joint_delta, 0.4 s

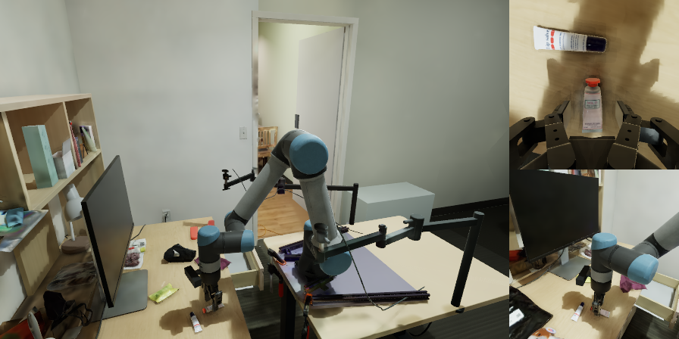R joints -188 -73 128 -145 -90 -26, 467 72 33, 0 0 -100, 31 -95 0, 53. Camera 556 931 813, -27 -91 -30, -96 29 0

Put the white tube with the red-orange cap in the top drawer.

R498513503490502497496
